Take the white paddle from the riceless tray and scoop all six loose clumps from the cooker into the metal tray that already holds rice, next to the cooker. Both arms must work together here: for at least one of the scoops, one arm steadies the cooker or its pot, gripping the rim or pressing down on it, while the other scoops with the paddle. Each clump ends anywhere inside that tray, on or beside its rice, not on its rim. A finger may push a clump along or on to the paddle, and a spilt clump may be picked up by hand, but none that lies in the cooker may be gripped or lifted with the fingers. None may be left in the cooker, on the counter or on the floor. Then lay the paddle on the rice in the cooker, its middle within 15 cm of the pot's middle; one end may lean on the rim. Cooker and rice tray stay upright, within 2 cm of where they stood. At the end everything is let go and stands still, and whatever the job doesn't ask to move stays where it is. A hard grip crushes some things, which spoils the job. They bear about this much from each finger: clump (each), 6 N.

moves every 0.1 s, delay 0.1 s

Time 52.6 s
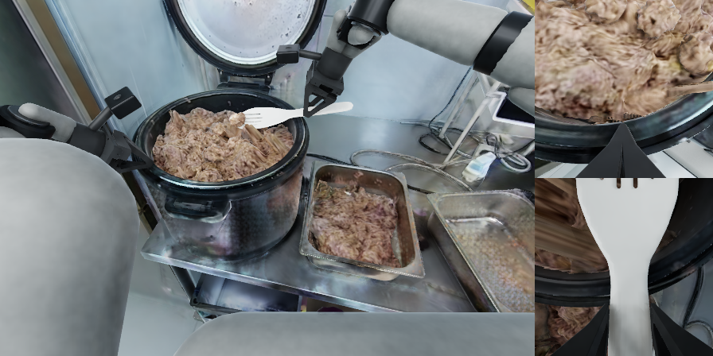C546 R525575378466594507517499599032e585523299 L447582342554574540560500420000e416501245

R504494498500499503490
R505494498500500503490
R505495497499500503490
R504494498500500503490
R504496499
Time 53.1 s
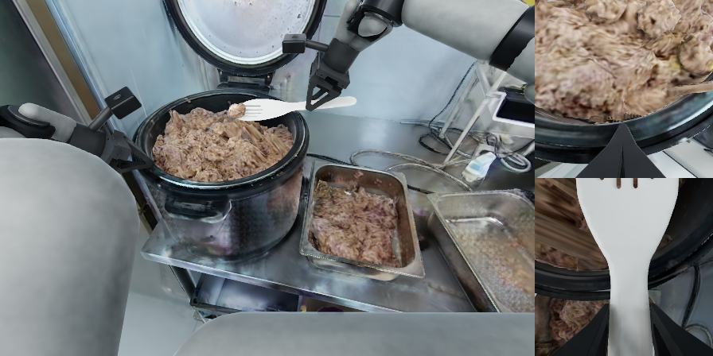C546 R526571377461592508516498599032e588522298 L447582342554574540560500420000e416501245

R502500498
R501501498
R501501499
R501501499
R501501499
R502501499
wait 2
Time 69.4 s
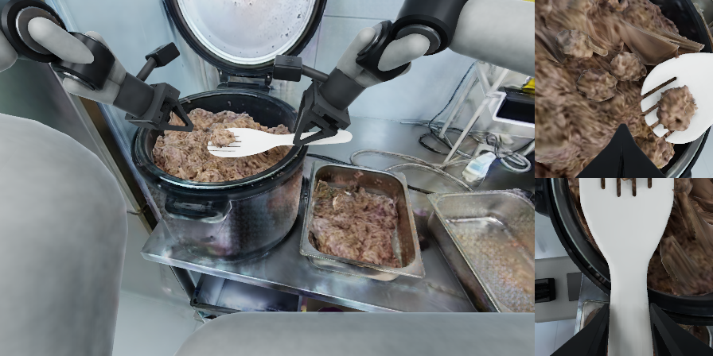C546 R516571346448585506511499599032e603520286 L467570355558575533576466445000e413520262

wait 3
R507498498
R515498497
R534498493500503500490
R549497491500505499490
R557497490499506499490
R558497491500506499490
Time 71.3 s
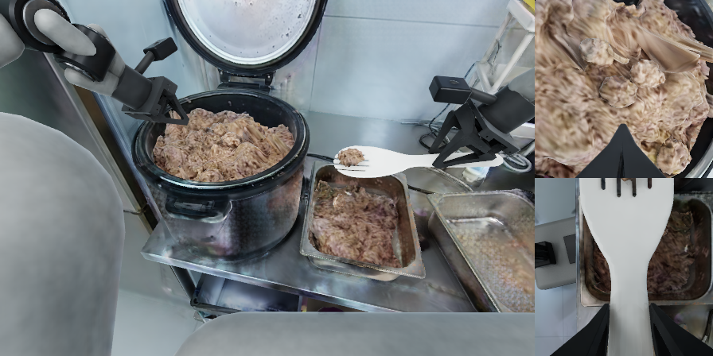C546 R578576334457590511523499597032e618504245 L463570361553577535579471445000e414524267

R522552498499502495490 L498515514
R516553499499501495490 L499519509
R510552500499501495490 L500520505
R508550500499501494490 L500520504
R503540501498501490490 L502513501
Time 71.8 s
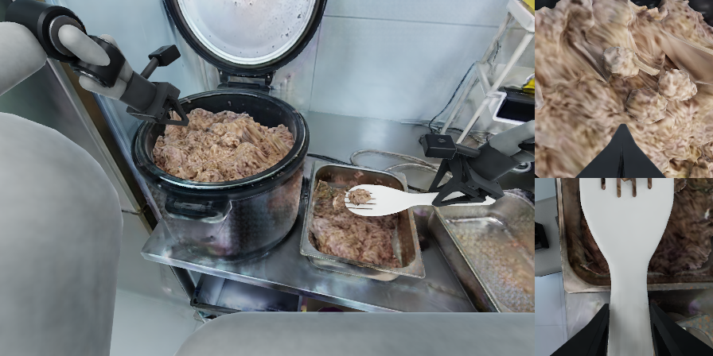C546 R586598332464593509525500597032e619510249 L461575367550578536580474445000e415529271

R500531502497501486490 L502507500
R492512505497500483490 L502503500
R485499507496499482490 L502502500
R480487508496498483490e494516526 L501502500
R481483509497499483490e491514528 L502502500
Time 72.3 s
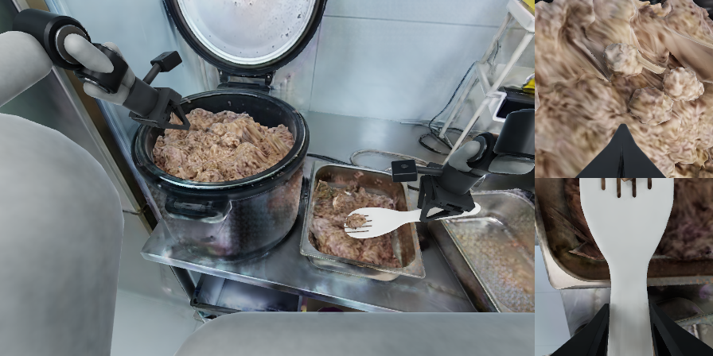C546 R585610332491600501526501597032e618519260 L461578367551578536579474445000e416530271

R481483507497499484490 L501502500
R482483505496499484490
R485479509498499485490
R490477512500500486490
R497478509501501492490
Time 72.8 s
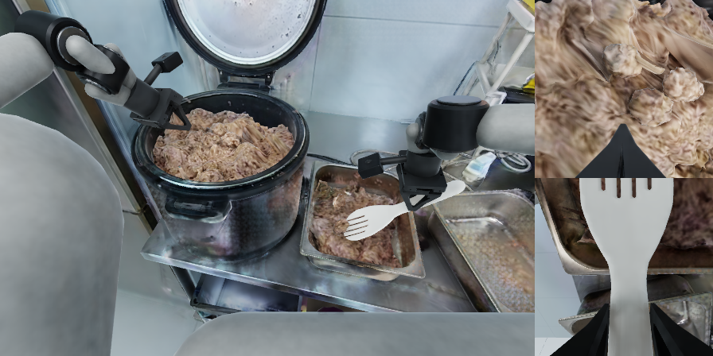C546 R577602333519598493525502597032e612521273 L461578367551578536579474445000e416531271

R503478506
R509469502503501505490
R510458500503501510490
R507447501505502514490
R505445499505502516490
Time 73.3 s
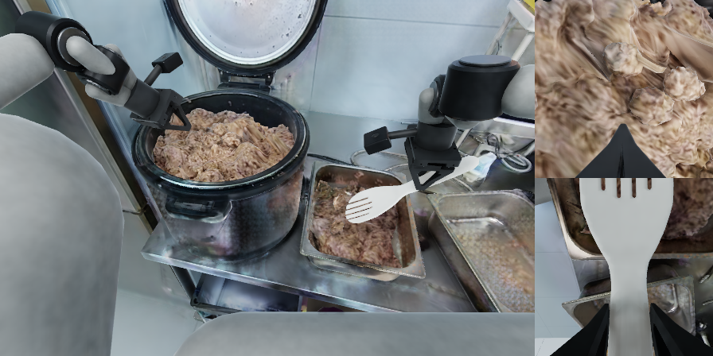C546 R577587335513599496524500597032e612513269 L461579367551578536579474445000e416531271

R499444502505501517490
R497447504505502516490
R482456510505502516490
R472462516506502515490
R459480521504501511490
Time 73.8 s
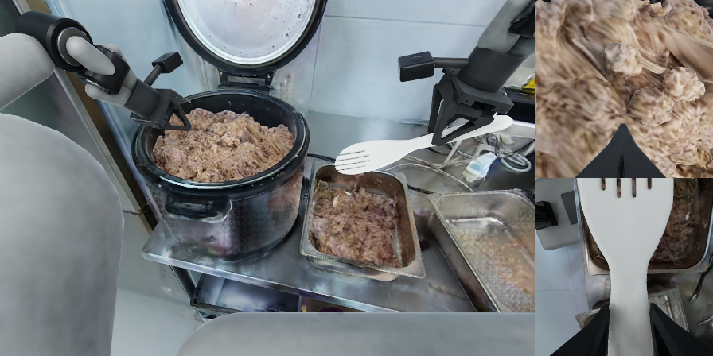C546 R571561336483598504525501597032e615505258 L461579367551578536579474445000e416531271

R451493524503500508490
R446503524502500506490
R446507523502501505490
R449513520501501503490
R451515517
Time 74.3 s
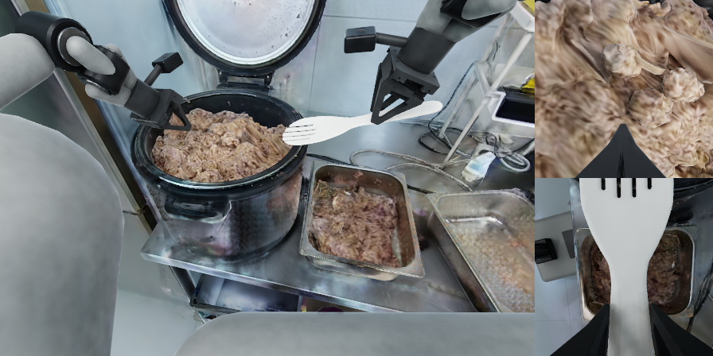C546 R547560347471595508525500597032e609511274 L461579367551578536579474445000e416531271

R462516513e476510531
R471515510500500498490e478506523
R482508506
R488502507
R497500506
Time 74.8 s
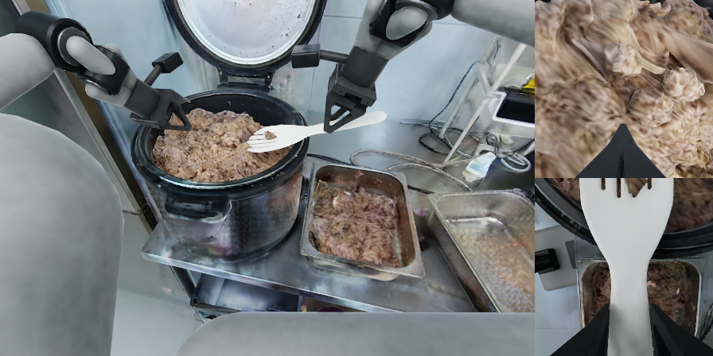C546 R530567350470595506523501597032e600517287 L461579367551578536579474445000e416531271

R502500506501503499490
R503500504
R503500504
R503500504
R503500504
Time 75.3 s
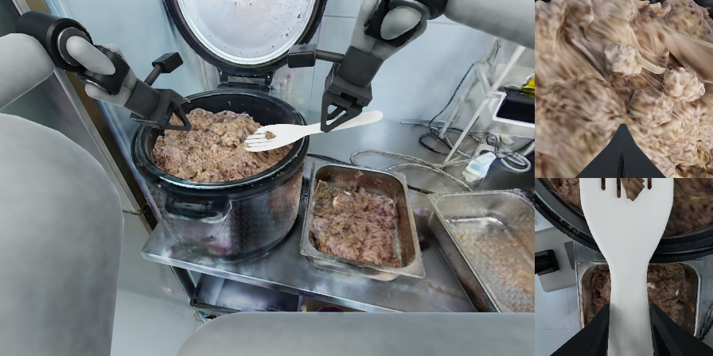C546 R530567351471595506524501597032e599517288 L461579367551578536579474445000e416531271

R502499503
R501499502
hold
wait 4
R498503501501500499490 L501508500498500502500
R496507503 L502517500496501503500
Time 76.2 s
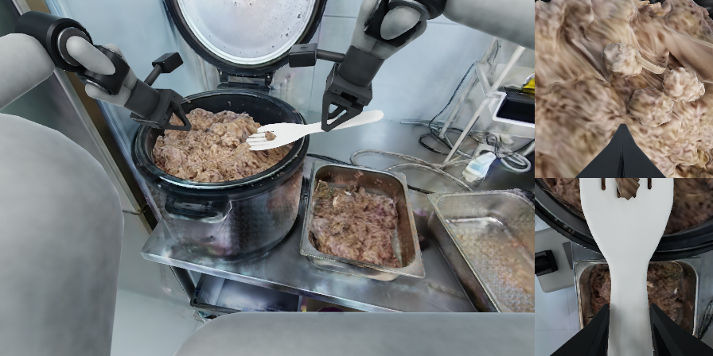C546 R530567352472596508526500597032e599518289 L461579367551578536579474445000e416531272

R495509502500500499490 L504520499495502503500
R496509501 L504516499496501502500
R497507500 L503509500
R498504500500500499490e497495501 L501506500498501501500
R496503500e495493502 L498503500
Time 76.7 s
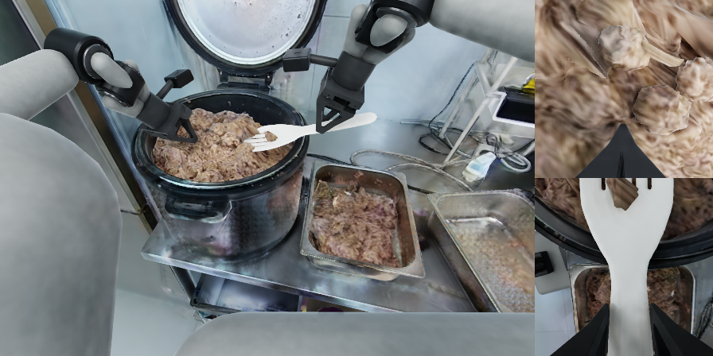C546 R529569353472596509526498597032e598519290 L463587367549582531579474445000e418534275

R491500500
R484500501
R483505501
R483504500498500501490
R483503498497500501490
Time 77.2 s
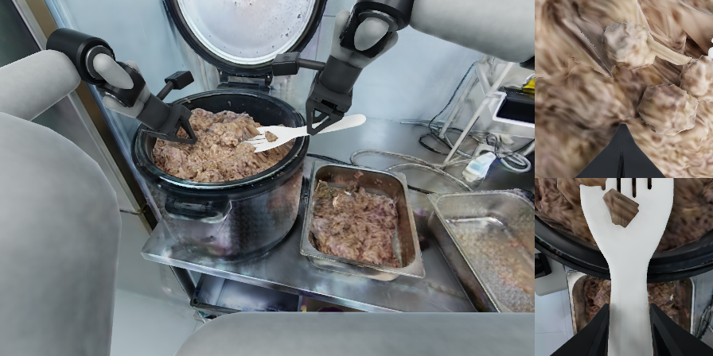C546 R524571355474596510527498596032e593519293 L462588367548583530579474445000e418535275

R483501498496500501490
R481500498496500501490e484494507
R480499497497500501490e484492507
R480499497497500501490
R481500498
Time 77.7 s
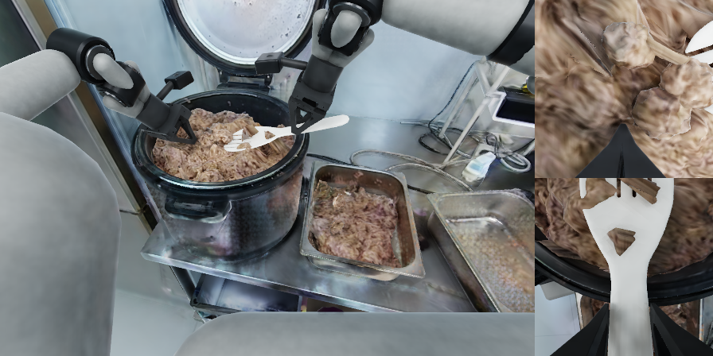C546 R516572356473596506529502596032e587519297 L462588367548583530579474445000e418535276

R483501499
R482500499 L501499500
R481501499 L501498500
R482501500e484492504 L500497500501499500500
R483500502e484490503 L500496500
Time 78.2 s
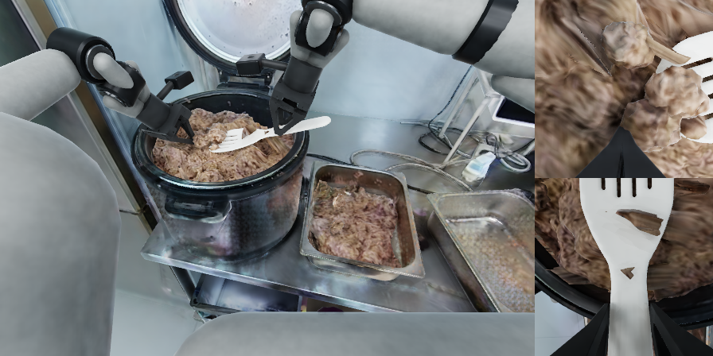C546 R509573356472596504529504595032e580520300 L462588367548583529579474445000e418535276

R484501502500499503490 L500495501
R483505501501498506490 L501493501502500499500
R485510500501499507490 L501492501
R485510498500499507490 L500493501
R490508496501498508490e510510498 L500488503503500499500
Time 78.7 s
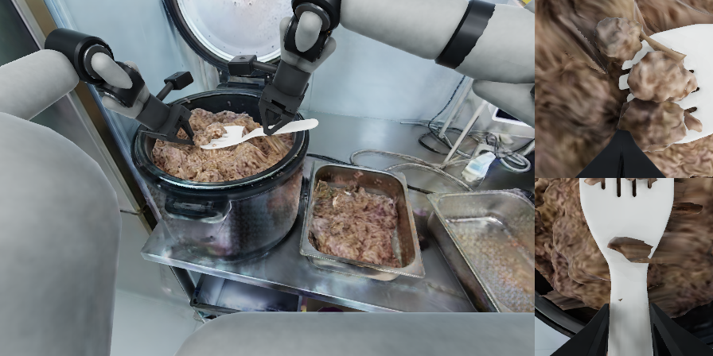C546 R504575359468594507531504595032e578522302 L462588366548583529579473446000e418534275

R496507494503497510490e519510494 L500484503504499498500
R502500494504497509490 L499479503505499498500
R505498494503498508490 L499477504506499499500
R506491498504499507490 L493476504507498501500
R505490497504499505490 L491476504507498501500
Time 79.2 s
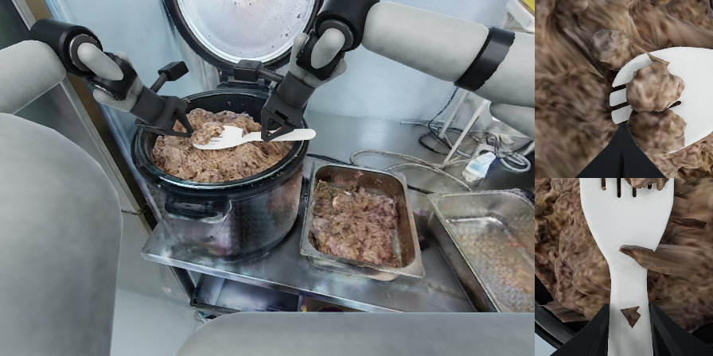C546 R503576358456589511527501596032e585527299 L462582367550580533579473445000e416532273

R504492497503499504490 L491478504506498501500
R502493497502499504490 L493482504505498501500
R506489496501499504490 L495478504504499501500
R509485495501499503490 L493473505504499502500
R507488496 L495478504504499502500
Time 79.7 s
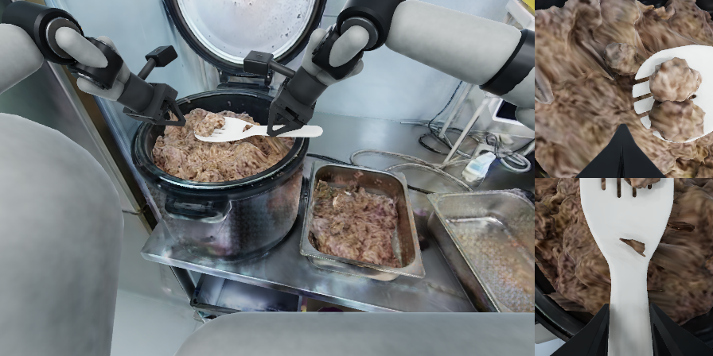C546 R506573357451586516527498596032e591527297 L459574367548579539581478446000e415528270

R501494496 L498488502
R497496495 L499496501
R496497495 L500496501
R496497496 L500496501
R497497496 L500496501
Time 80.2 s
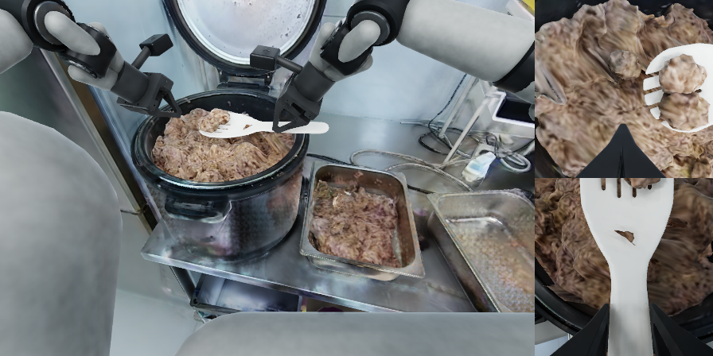C546 R508571357451586516528497596032e593526295 L458571368547578541582479446000e415526269

R498497497 L500496501
R499498498 L500497501
R499498499 L500498501
hold
hold
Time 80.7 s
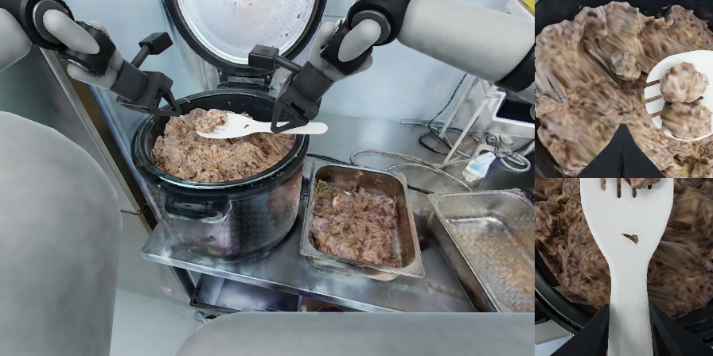C546 R507571356450585515527498596032e594526295 L457570368547578541582480446000e415526269

hold
R507499500
R515498499
R535498499
R549497498
R558498499499502499490
R558498500
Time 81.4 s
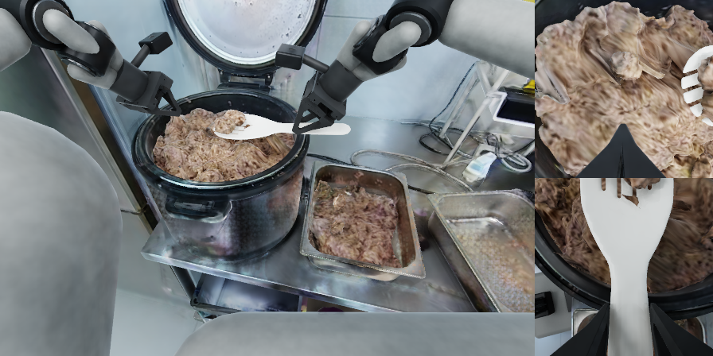C546 R520570354448585513525500597032e602522287 L457570368547578542582480446000e415526269

R557498499
R557498498
R558500500
R557501502499502497490
R557501505499501497490 L501499505499501500500
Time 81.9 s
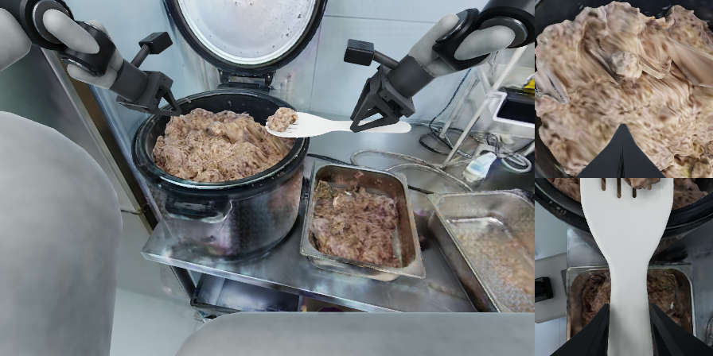C546 R546568352449585513525500597032e613516271 L457570368547578542582480446000e415526270

R558500509499502497490 L503499509
R560502511499503496490 L507499519496501500500
R557504510499502496490e507503491 L510500527494502501500
R554511508499501496490e507506493 L514506527494502500500
R554519506498501496490 L517512522495503500500
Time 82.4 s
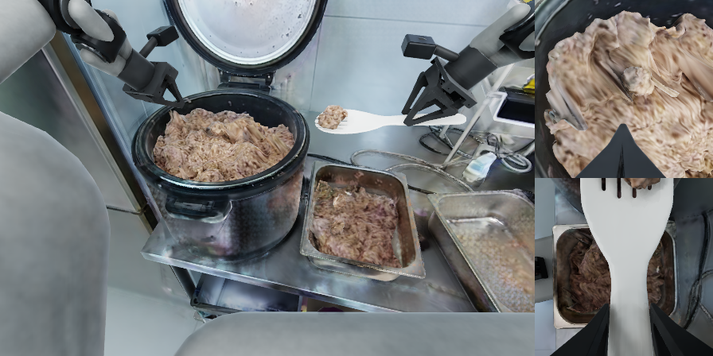C546 R572566357453587513525499597032e617514264 L458570377545581538582480446000e420529279

R551531502497502496490 L510520514496502500500
R546536500498502496490 L506526508
R538542498498501496490 L504525504
R534547496498502496490 L501527502
R529551495498502496490 L500518500
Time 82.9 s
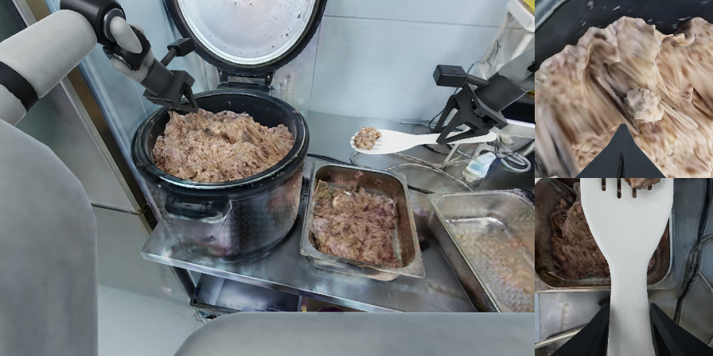C546 R591579357458590511525499597032e618517263 L462577383546582535580478445000e426532286

R528552494498501496490 L500508499
R525552494498501495490 L499503499
R522551495498501494490 L499502499
R512541497497501491490 L499502499
R507533498497501488490 L499502499
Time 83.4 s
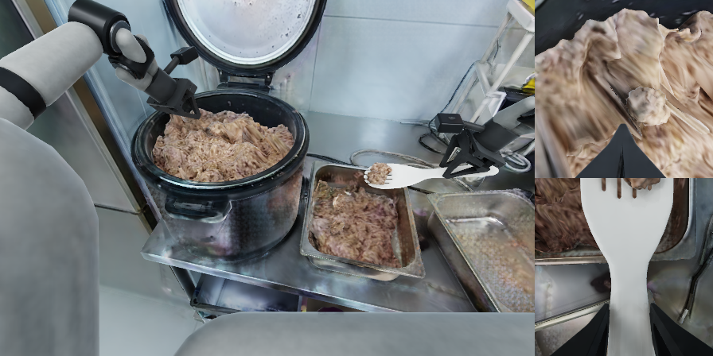C546 R605604355467594509526500597032e619525265 L463582383546582534580477445000e427534287

R497515503497501484490 L499502499
R488502506496500482490
R480489509496498482490
R480485508496498483490
R481482508497499484490
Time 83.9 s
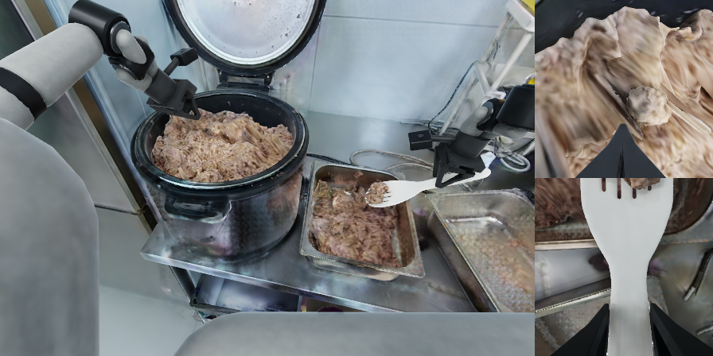C546 R603608355495600501526501596032e616528271 L463582383546582533580477445000e427534287

R482483507497500484490
R484482507497499485490
R485481507497499486490
R493481505499500491490
R502482503500501496490
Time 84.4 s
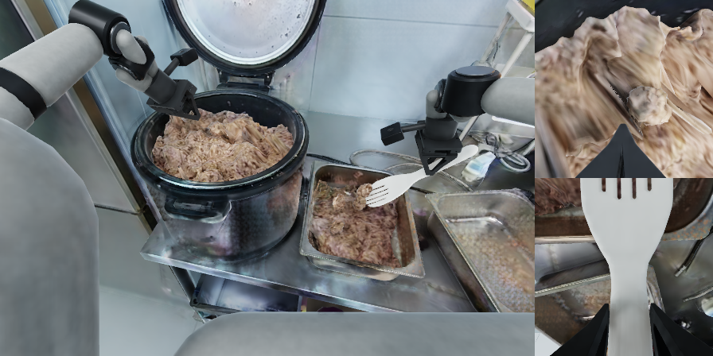C546 R595600357520598494524501597032e609525279 L463582383546582533580477445000e427534287

R508475500501501502490
R511467499502501506490
R507454499504501511490
R503444501506501515490
R499443500505501516490e506472478
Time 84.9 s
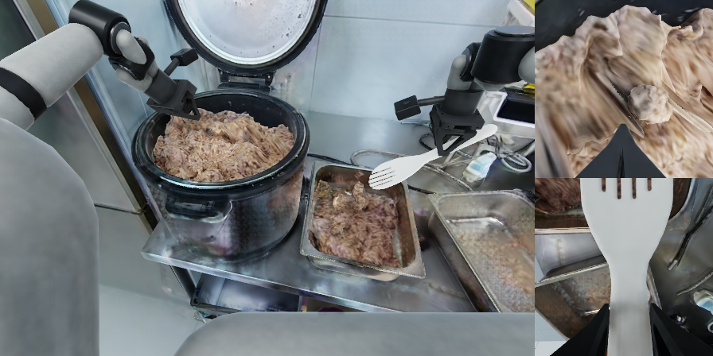C546 R597587357512599496525501597032e611519275 L463582383546582533580477445000e427534287

R498445500504501516490e503474481
R488451505505500515490
R479456508504500515490
R464472510502498511490
R454485514502497508490
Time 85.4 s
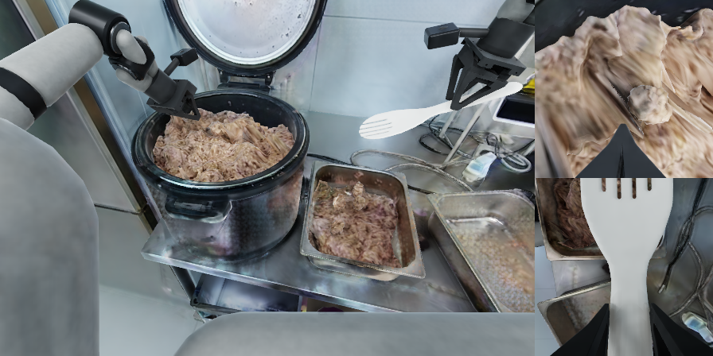C546 R589559359482598505524499597032e612509269 L463582383546582533580477445000e427534287

R442497515501496506490
R441502516500496504490
R442503518501496503490e477501529
R443503518501496503490e474500529
R445502517501497503490
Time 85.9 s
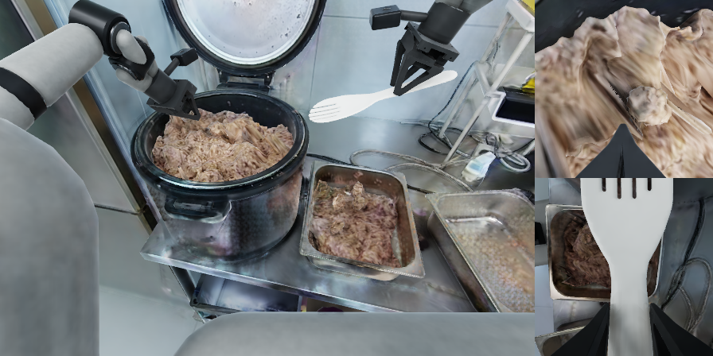C546 R562557366472596504516500599032e605511280 L463582383546582533580477445000e427534287

R443504517501497503490
R443506517501497502490
R446507519502497501490
R451515518504497500490
R456522517505497499490
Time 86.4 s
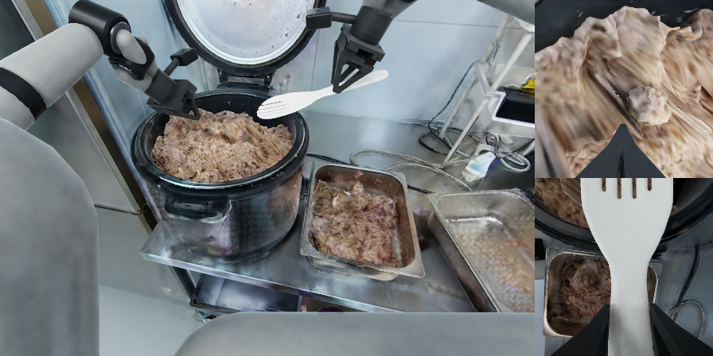C546 R535559373468595504508499600032e591514293 L463582383546582533580477445000e427534287

R469527513504498498490
R479527512504499498490
R488521508503500498490
R494515506
R498508504
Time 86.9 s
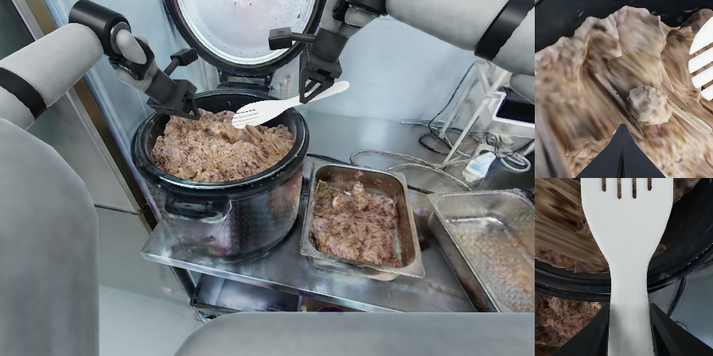C546 R522568378469595508504493600032e583520299 L463582383546582533580477445000e427534287

R501504503
R502504503
R502504503
R502504503
R502504503
R501503501
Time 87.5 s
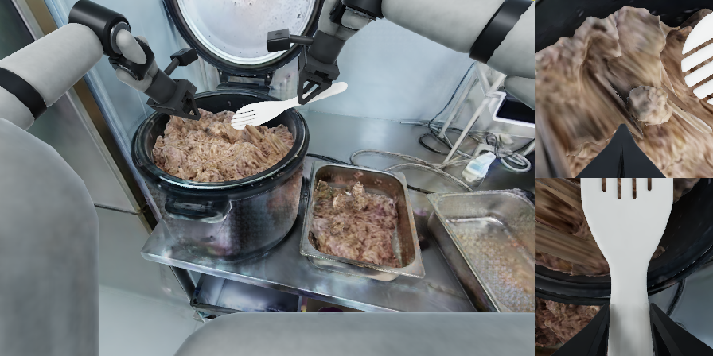C546 R521569379469595509505492600032e583521300 L463582383546582533580477445000e427534287

hold
hold
hold
R498505501500500499490 L501508500
R496509502501500498490 L501517500498500501500
R495511501 L502522500497500501500
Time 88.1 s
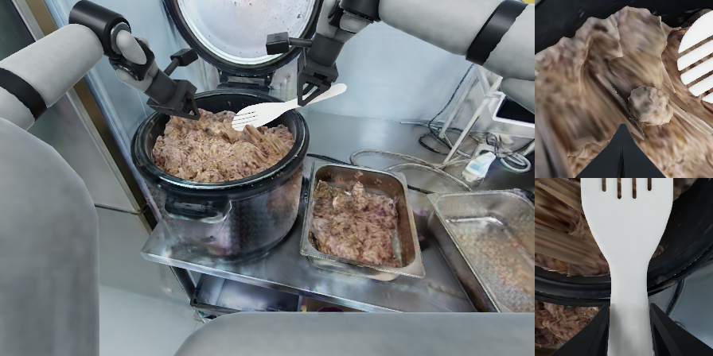C546 R521570380470595510505491599032e582521300 L462583383546582534580477445000e427534287

R495509501 L503520499497501501500
R498505502 L503512500
R499503501500500499490 L503507500
R495501501 L502504500
R491500502 L501502500
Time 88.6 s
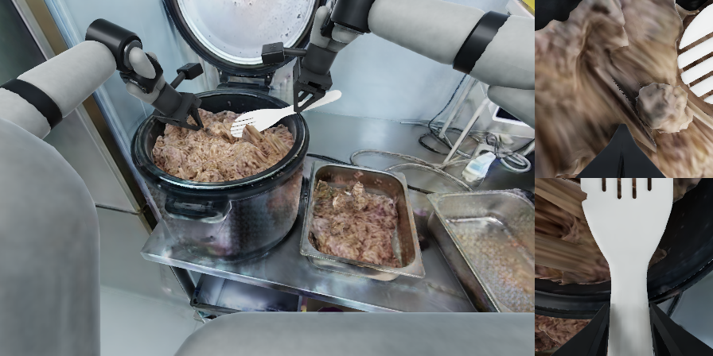C546 R520575380472595510505491599032e580523301 L463590383544584531581477445000e428537288

R488501502
R487504502
R486502503
R485501503
R485500502 L500499500
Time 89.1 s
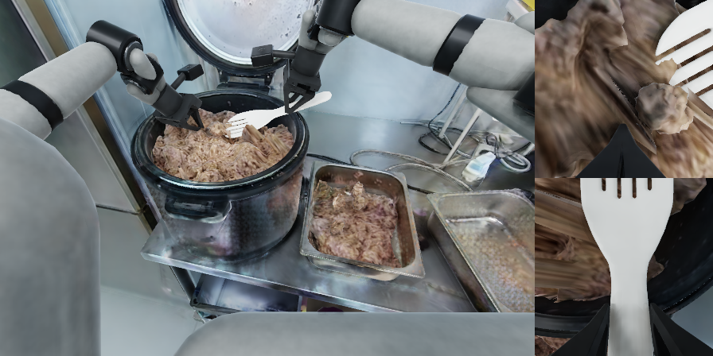C546 R514576382473596510505491599032e575524303 L463591383545584531581477445000e428537288

R484499501 L500498500
R484499501 L500497500
R484499501500500502490 L500496500
R485502501500500504490 L500496500
R486505501500500506490 L500495500
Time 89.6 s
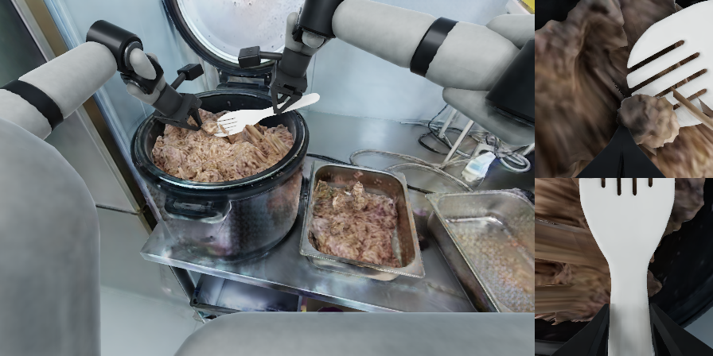C546 R509577383472596510505491599032e570525305 L463591383545584531581477445000e428537288

R489508501500500506490 L500495500
R489507502500500506490 L500495499
R493505500499499508490 L500492499
R499504499499499510490 L500489499
R505500500498500510490 L499483499502499499500
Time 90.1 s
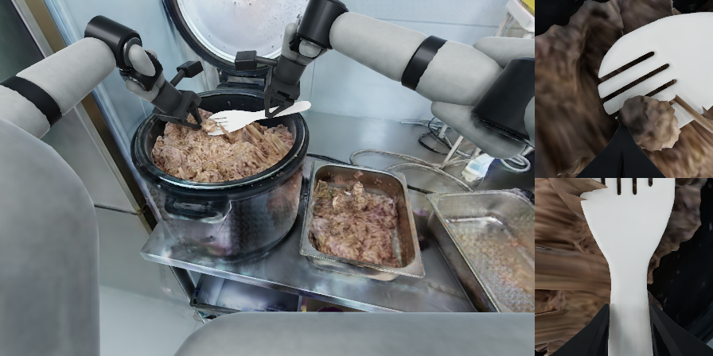C546 R504580384464593511507491599032e570530305 L463589384544584531581478445000e429536288

R510496503497501509490 L497480500504498498500
R509489501496501509490 L491476501507497499500
R508487498496500508490 L487475501507497500500
R506488497496499506490 L489479501506498500500
R507479496498499504490 L491473501506498500500
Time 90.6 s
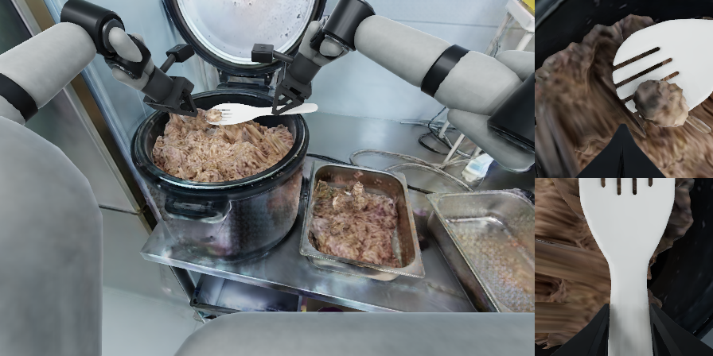C546 R508579385451587508510497599032e576533304 L461579384545580539582480446000e425534285

R509469495499499504490 L493464501506497500500
R508474498 L495473501504498501500
R504485500 L497486500
R500496497 L500497499e500503500
R499497497 L501499498e500504500
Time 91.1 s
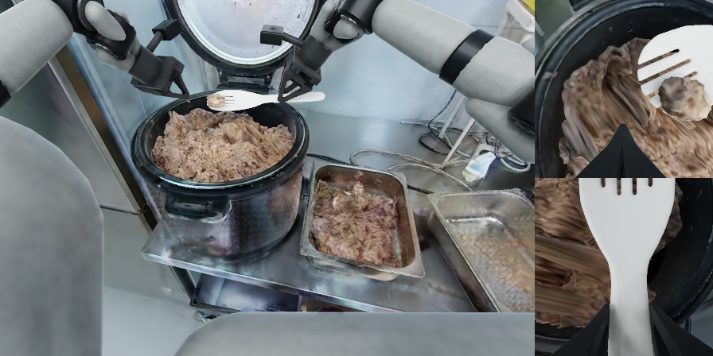C546 R510571385447585508510497599032e579530303 L458569385544578545583484447000e423531283

R499497497 L501498499
R500497498 L503498499
R500498498 L501497499
L501497499
hold
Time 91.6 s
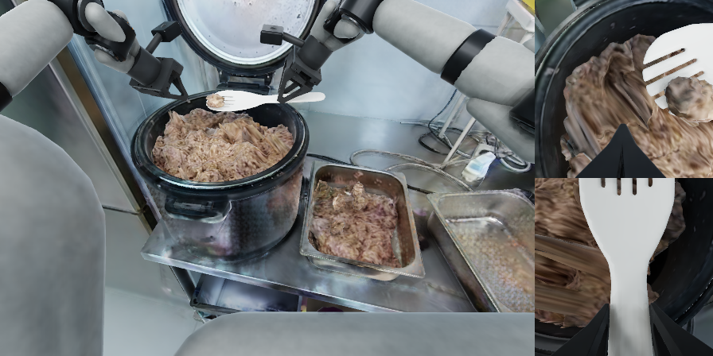C546 R510571384447584507509498600032e579530303 L458570384543578545584484448000e423532283

hold
hold
hold
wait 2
R507499497
R514499493500501499490
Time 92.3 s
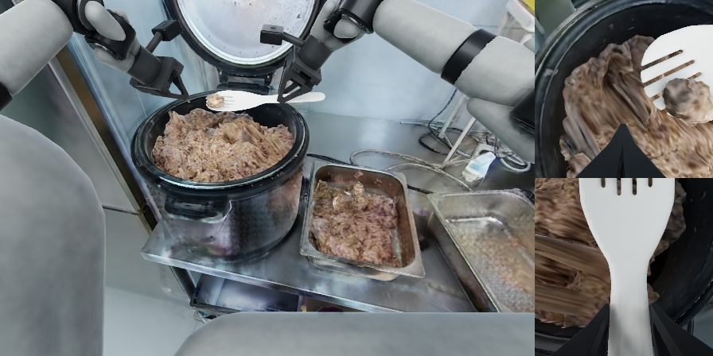C546 R510570384446584506509498600032e581530302 L458569384543578545584484447000e423532282

R531499486
R544500481500503498490
R554500480500505498490
R555500481500506497490
R553500480500505497490
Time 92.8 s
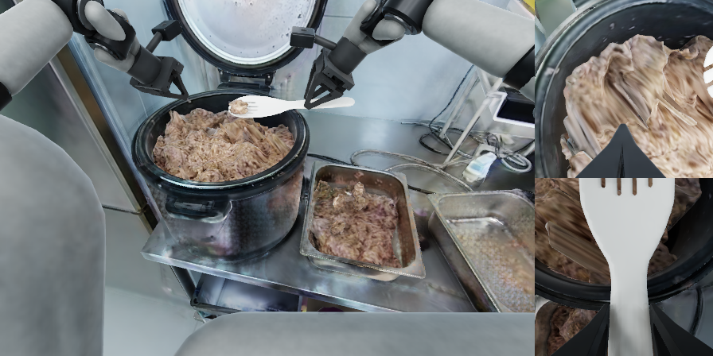C546 R527569374448585506511499599032e595528294 L458569384543578545584484447000e423532283

R552499479500504498490
R551498478501504498490
R551497478501504498490
R547496474501504498490 L499499496501501500500
R546497472501504497490 L498499491501502500500
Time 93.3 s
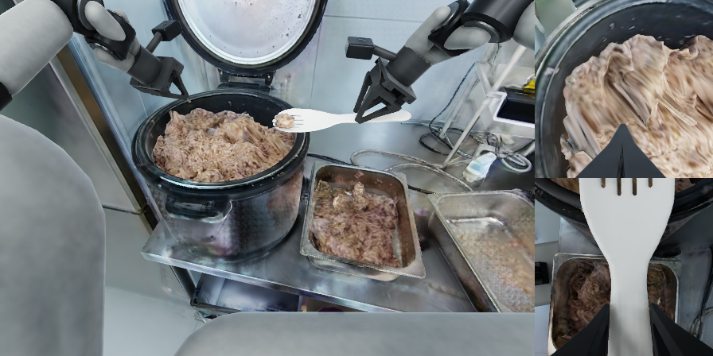C546 R550569360451587507517501599032e611522277 L458570384543578545583484447000e422532281

R544498469501504497490 L492499479503505501500
R543498469501504497490 L488498470505508502500
R543502468501504496490 L485500464504509503500
R544505469501504496490 L483502464504508503500
R542515471500503496490 L485501464504508502500
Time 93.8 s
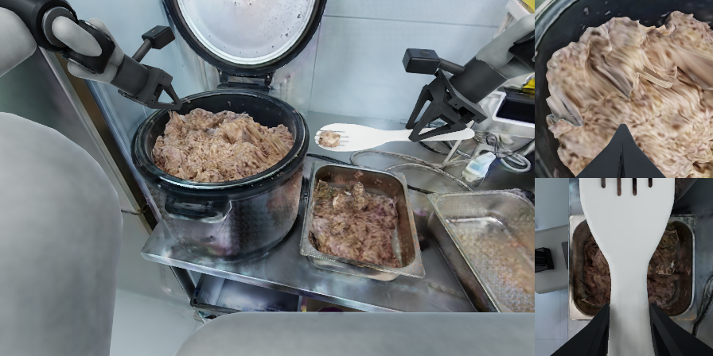C546 R570568344456589510522500598032e619511256 L457569371549576544575489435000e415526269

R542521475500503496490 L484501464504508503500
R537531480500503496490 L484501464504508503500
R534537484500502496490 L485503464504508503500
R530543490500501495490 L485509466502506503500
R529546494500501495490 L486510469502505502500
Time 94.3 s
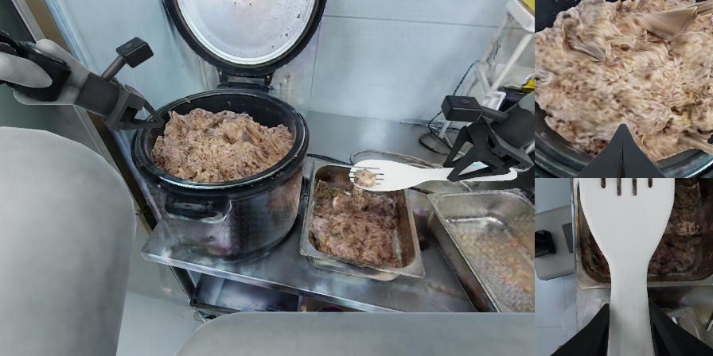C546 R586582332461592510525500597032e618505244 L452568354553574542564497423000e414508250

R528548497500501496490 L490515474502503501500
R525548497499500496490 L490520478
R520544498499500494490 L494521484
R514540499499499493490 L494519489
R504526502498499488490 L496510495
